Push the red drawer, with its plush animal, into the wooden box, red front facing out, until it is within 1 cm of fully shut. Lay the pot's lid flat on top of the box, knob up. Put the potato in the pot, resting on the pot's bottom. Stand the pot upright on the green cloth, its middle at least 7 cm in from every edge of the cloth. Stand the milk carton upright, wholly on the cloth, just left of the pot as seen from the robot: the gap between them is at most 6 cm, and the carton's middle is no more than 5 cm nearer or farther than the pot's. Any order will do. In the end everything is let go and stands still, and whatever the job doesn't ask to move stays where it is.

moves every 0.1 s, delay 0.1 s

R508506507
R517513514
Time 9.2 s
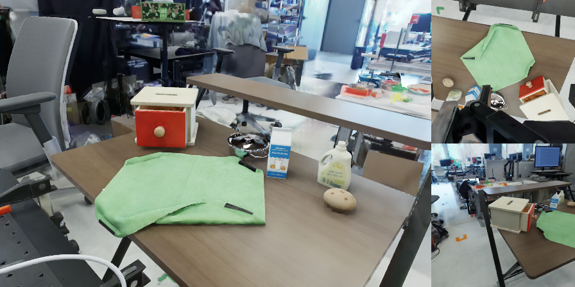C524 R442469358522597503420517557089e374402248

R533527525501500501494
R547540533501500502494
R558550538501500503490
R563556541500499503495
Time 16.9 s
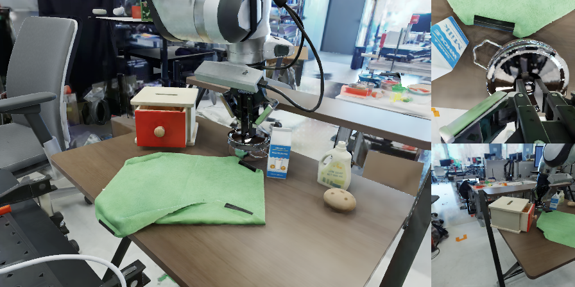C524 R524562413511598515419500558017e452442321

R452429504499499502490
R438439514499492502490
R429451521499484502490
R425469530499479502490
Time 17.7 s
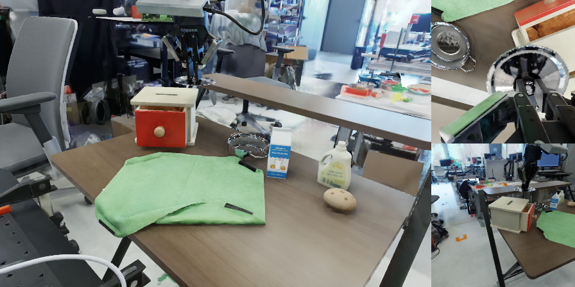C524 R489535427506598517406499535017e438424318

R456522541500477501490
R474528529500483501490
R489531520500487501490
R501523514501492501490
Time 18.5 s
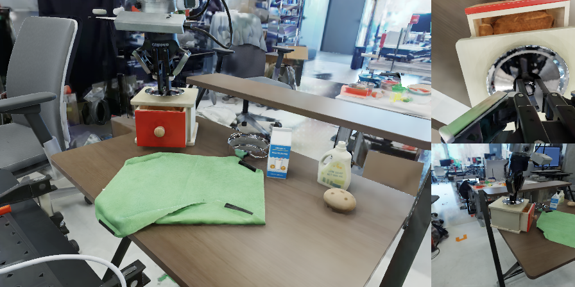C524 R473544434501599514401500512017e437428323

R505502515503498500490
R504503513503498501490
R502503510
R501502506
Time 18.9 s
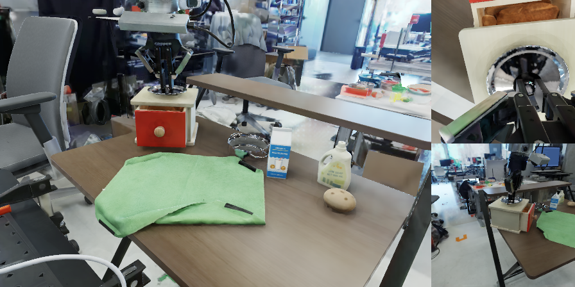C524 R474544437501599516401500510017e437430324

R500501503
hold
R499498499
R499498499
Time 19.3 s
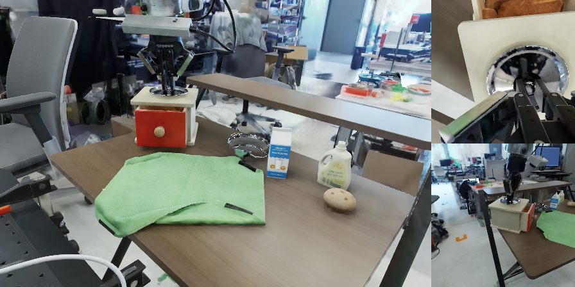C524 R474545438501598517400499510017e438431325

R499498498
R499499498
R499499498
R499499498
R499499498
R499499498
R500501498
R500504499
R500504499500500500523
R500504499500500500523
R500504499500500500523
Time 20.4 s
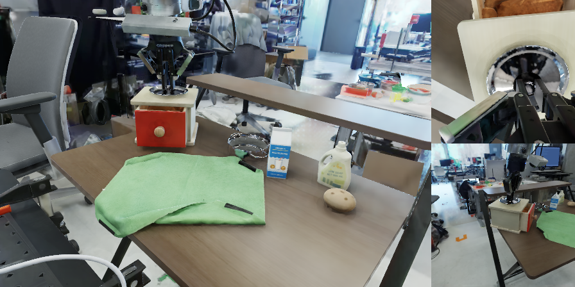C524 R474545438501598517400499510021e438431325

R500504499500500500515
R499493498500500500507
R499481496
R498474478501500500494
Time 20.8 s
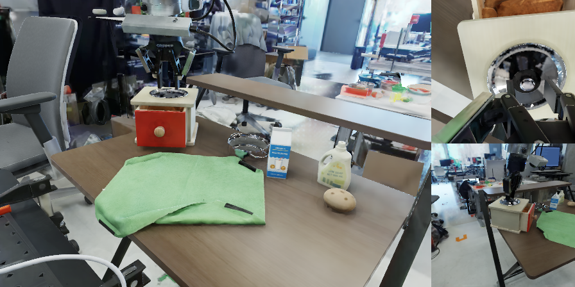C524 R474544438501598518400499510040e438430324

R497468459501499500494
R495476435503499500483
R493485419504498500490
R490495408504498499481
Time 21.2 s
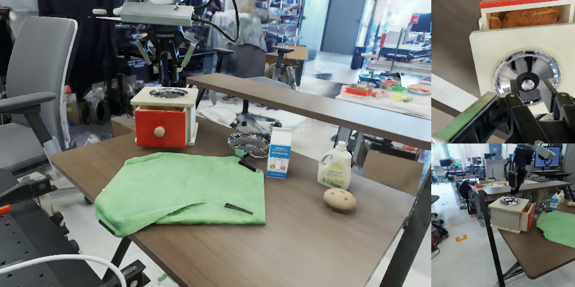C524 R476538429500598522400498508024e437422316

R488501404504498499490
R487513412504498499483
R487523421504498498492
R488536444504498498492
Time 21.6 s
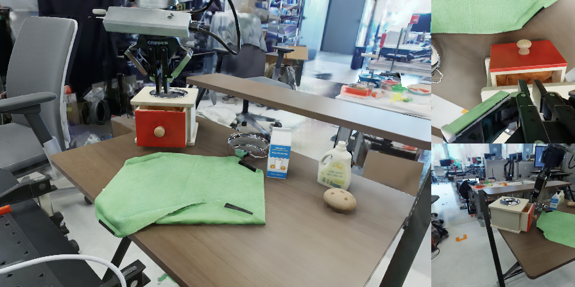C524 R475541405500596527400498506006e436413304

R489546464504498499500
R490550486504498500500
R494553501505497500500
R497548508504498500495
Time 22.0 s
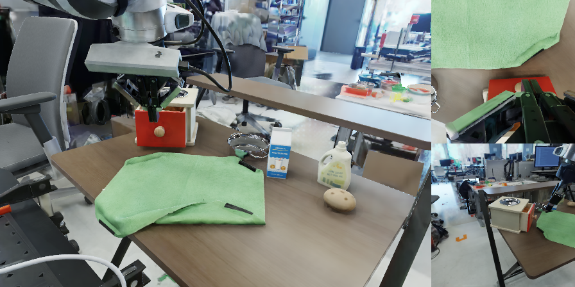C524 R473554396500595531400499504005e439414303

R499543511503498500514
R500529511502498500500
R503516511
R504507509501498499494
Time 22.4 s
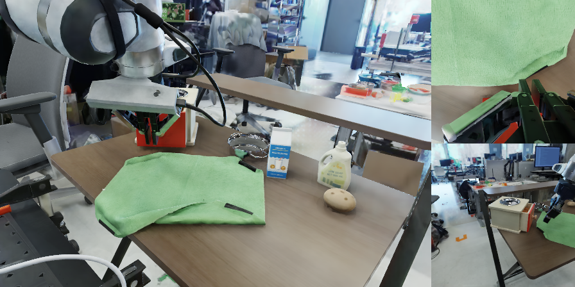C524 R471564397499594533400498504015e444420307

R504502507501499498486
R503501505500499498487
R502502504500499499495
R501502504
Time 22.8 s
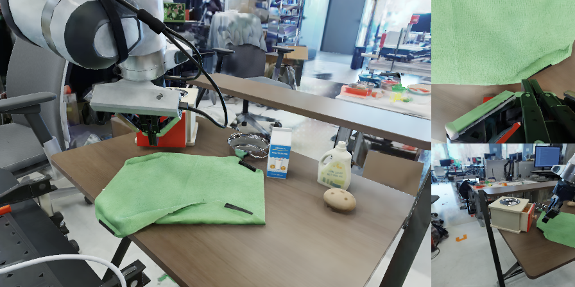C524 R472565398500594534400499502005e445422308

R501502503
R501502502
hold
hold
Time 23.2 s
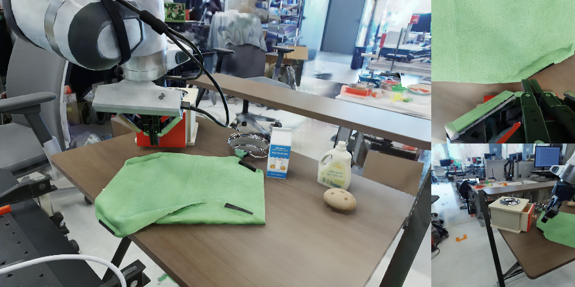C524 R473565399500594534400499502005e445422308

hold
hold
hold
hold
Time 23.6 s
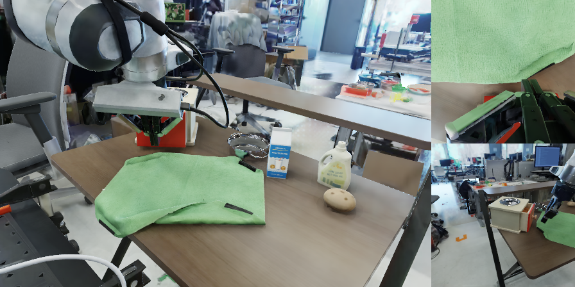C524 R473565399500594534400499502005e445422309

R499499508
R500499516
R500500526
R500502532
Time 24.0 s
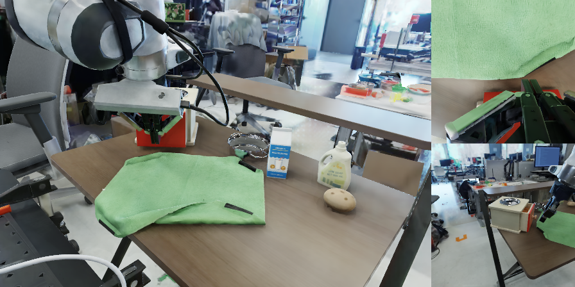C524 R473565402500594535400499503005e445423310

R500503533
R501503532
R502503526
R503503520
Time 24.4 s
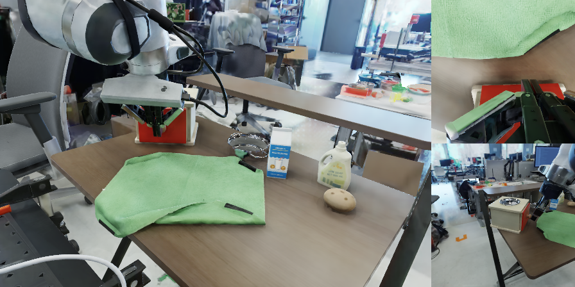C524 R472565411500594535400499502005e444425314

R503503512
R503503506
R502502502
hold
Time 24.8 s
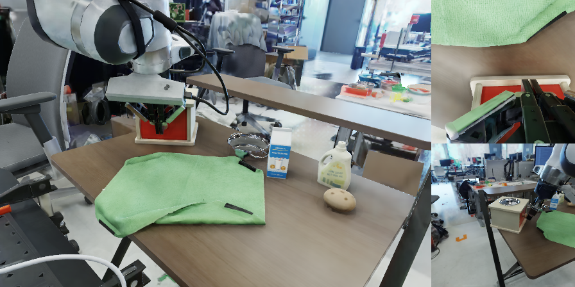C524 R473565415500594535400499502005e444427317

hold
hold
hold
hold
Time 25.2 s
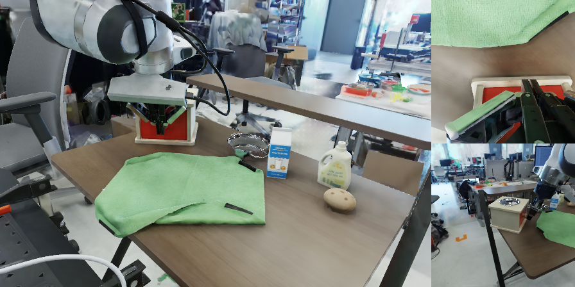C524 R473565415500594534400499502005e444428316

hold
R503496492
R507492483
R529485479498500500514
R550478477495499500511
R568474484492497500523
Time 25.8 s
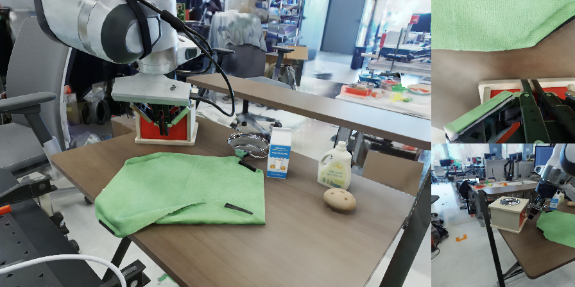C524 R477565412500594533400499504012e445427315

R578472493491497500514
R576478502491496500523
R573488507491496500515
R557506509493496500508
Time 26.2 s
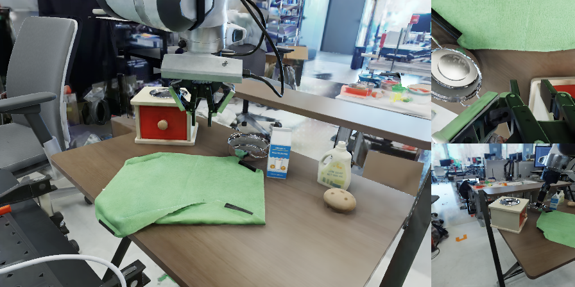C524 R500556409500597523400499503036e449428312

R543521510494496500500
R525524508497497500500
R513519508498497500500
R506511506499497500500
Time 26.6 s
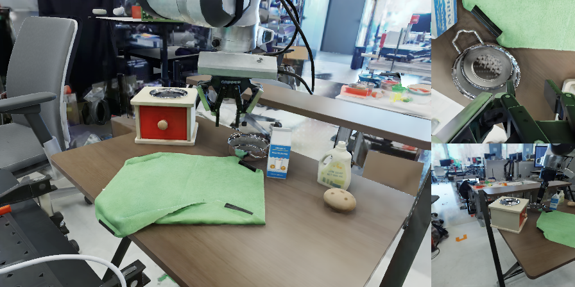C524 R512559410499598518400498502041e453435314

R504503504
R504499501
R504498500
R503499499
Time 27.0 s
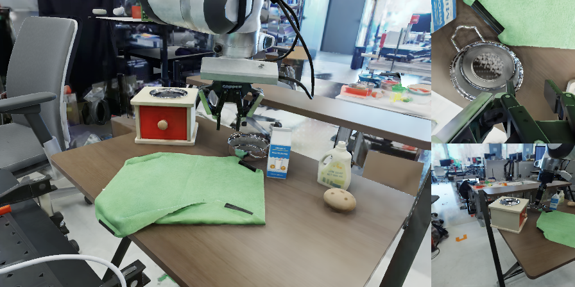C524 R512560412499598517400498501041e454438316

R502501499
R501502499
hold
hold
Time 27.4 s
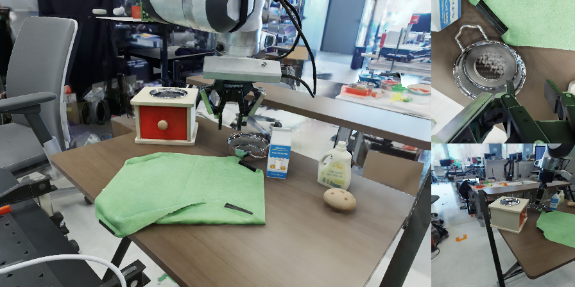C524 R513560411499599517400499500041e454438316

hold
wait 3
R502508503
R504517506500499500500
R504528507501498499500
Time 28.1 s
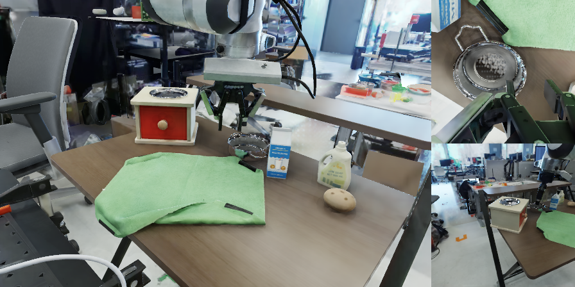C524 R513561411499599517400499500041e455439316

R503536508
R501533506
R500526504
R501514503502499499495
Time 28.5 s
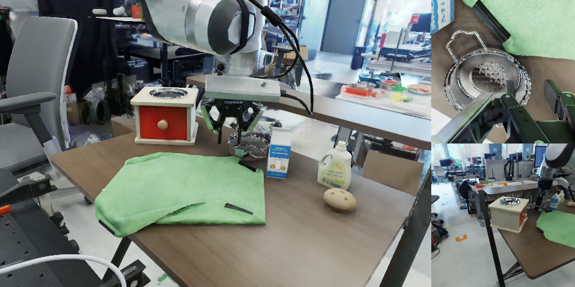C524 R513570411498599516400498498041e457445318

R502505504502499498495
R503499504502500498491
R503498504502500498495
R503499504501500498466
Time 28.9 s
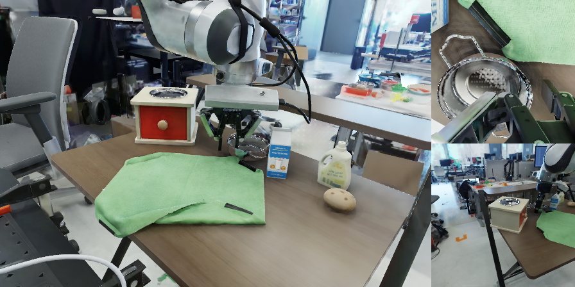C524 R513573411497599516400498497032e457447318

R502499503501500498470
R501500503501500499472
R500500502501500499482
R500501501501501500491
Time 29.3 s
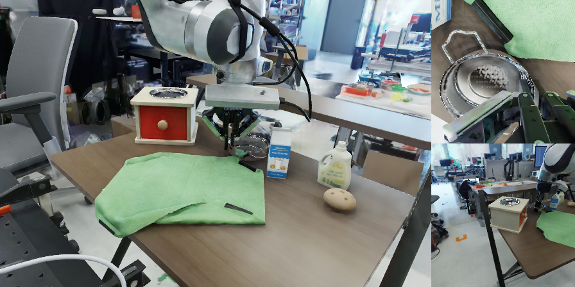C524 R513573412499599517400499497010e457447319

R500501499500501500491
R499493500500501500491
R497485501
R490471494500502500491
R483457487500503500491
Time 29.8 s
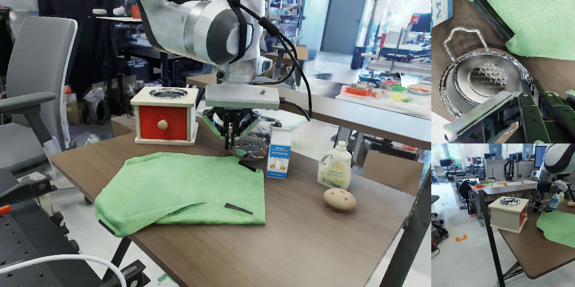C524 R514572413499598518400500497009e456445318

R470459470500517501491
R458465453500530502491
R452480441499539502491
R450491433498543502491
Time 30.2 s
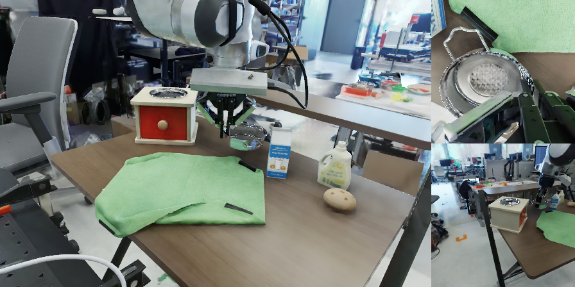C524 R508564407504598519402500518009e451435316

R454502438499542502491
R459509446500540502491
R468511459500530502491
R476512469500522502491
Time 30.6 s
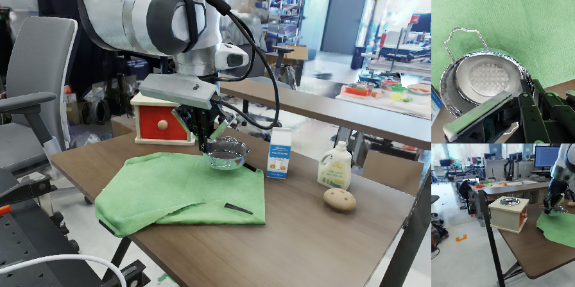C524 R499568395509598515413500550009e444427316

R484505480500514501491
R490499486500509501491
R493495491500505501491
R494493493500504502491
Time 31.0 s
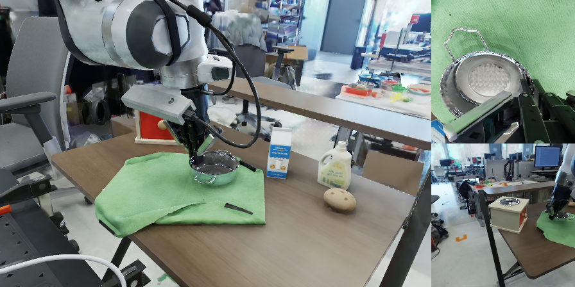C524 R496572390511598514420501560009e441426318

R493493493500504502491
R493493493500503502491
R493494493
R494495494
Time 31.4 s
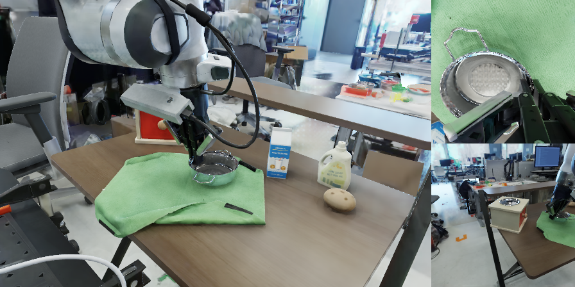C524 R495571389511598514421500561009e440426318

R495497496
R497499498
R498500500
R499501501
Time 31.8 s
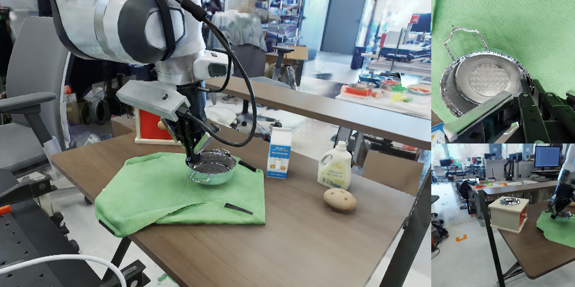C524 R494570388511598514422500562009e439424317

R500502501
hold
hold
R501501501
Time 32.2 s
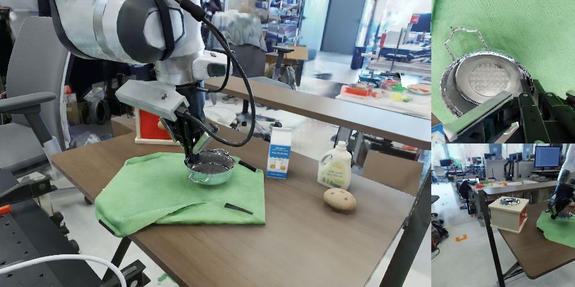C524 R494570388510599514422499562009e439424317

R502501501
R502501502
R502501502
R502501502
R502501502
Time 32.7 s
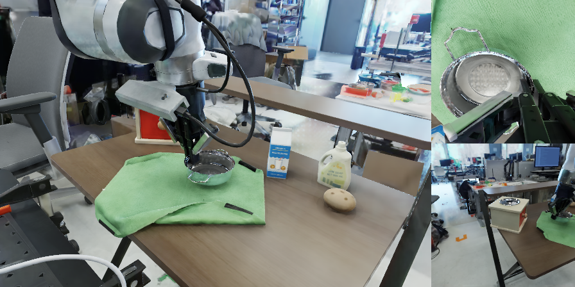C524 R494570388510599514422499562009e440424317

R502503503
R502506503
R502507502500500500523
R502507502500500500523
R502506502500500500523
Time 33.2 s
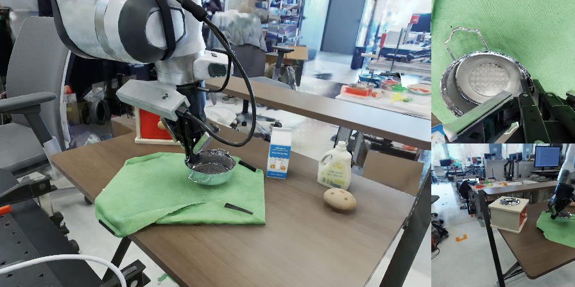C524 R494570388510599514422499562014e440424317

R501506502500500500514
R500493501500500500506
R500480500
R513465494
